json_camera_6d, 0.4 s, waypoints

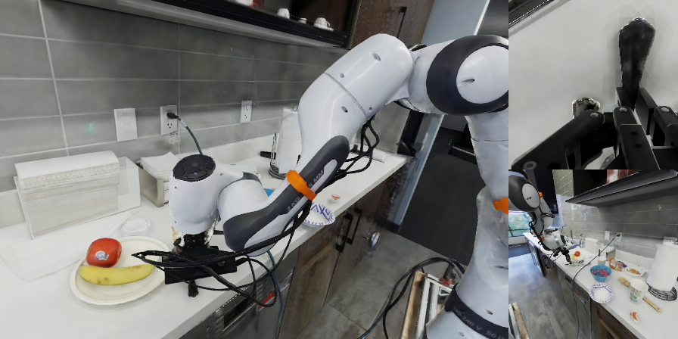R -157 257 651, -16 77 62, -95 5 -31, 13. Camera 535, 11 -91 -40
{"arm": {"position": [-0.157, 0.257, 0.651], "rotation": [0.266, 0.640, -0.721, -0.950, 0.047, -0.308], "gripper": 0.013}}

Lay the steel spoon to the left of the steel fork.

{"arm": {"position": [-0.169, 0.260, 0.654], "rotation": [0.257, 0.661, -0.705, -0.947, 0.027, -0.320], "gripper": 0.026}}
